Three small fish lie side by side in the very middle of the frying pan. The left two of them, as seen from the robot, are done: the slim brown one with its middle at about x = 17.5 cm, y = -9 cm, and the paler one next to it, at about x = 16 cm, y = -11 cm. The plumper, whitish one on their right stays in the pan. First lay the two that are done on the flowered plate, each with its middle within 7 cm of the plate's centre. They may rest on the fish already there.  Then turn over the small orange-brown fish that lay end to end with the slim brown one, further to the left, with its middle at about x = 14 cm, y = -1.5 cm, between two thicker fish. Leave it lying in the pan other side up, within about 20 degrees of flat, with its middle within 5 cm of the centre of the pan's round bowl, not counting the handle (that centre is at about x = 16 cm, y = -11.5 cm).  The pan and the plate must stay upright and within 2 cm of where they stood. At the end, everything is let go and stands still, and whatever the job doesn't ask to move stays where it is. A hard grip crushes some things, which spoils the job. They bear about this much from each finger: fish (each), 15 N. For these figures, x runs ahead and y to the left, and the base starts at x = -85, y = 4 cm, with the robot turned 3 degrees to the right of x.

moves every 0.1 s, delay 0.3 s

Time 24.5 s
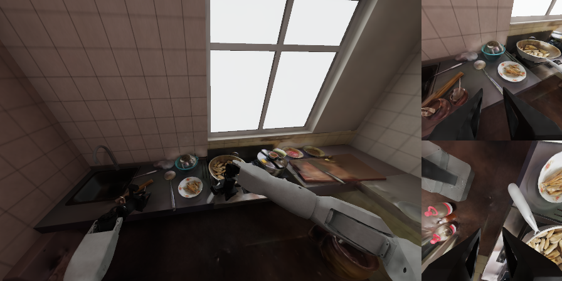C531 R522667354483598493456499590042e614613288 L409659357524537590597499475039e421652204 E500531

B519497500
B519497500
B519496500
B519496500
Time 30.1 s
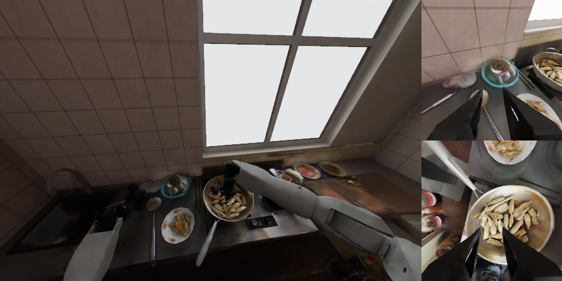C531 R517669358483598493457499590042e609616292 L404661361524537590597499475039e416655208 E500531

B519497500
B519496500
B520496500
B520496500
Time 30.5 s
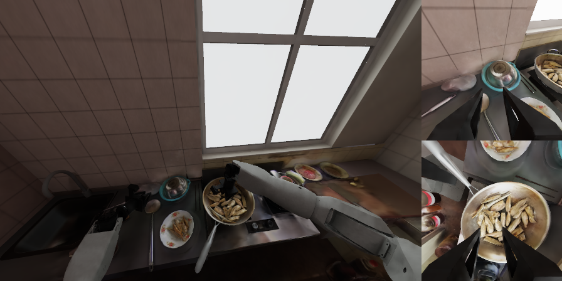C530 R518663359483598493456499590042e610610294 L404656362523537590597499475039e418649208 E500531

B520497500
B519497500
B519497500
B519497500
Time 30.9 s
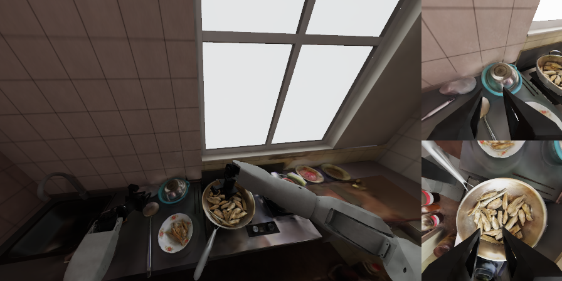C531 R516661360483598493456499590042e609607295 L403653362523537590597499476039e417646209 E500531

B519497500
B519497500
B519496500
B519496500
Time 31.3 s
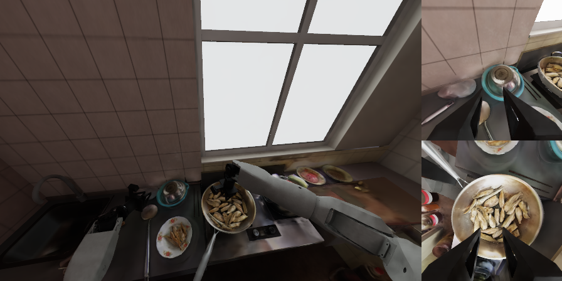C531 R518667354483598493456499590042e610614289 L405660357523537590597499475039e418653203 E500531

B519496500
B519497500
B519497500
B519497500
